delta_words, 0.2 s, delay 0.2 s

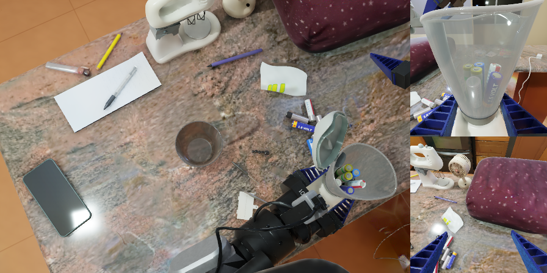R 338 667 355, -50 60 63, 79 2 61, 103. L 258 766 123, 81 5 58, 59 0 -81, 61. Camera 886, 0 97 26, 100 0 0

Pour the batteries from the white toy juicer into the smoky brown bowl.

L left 24 up 49 away 12 tipaway 3 tipleft 3 close 41
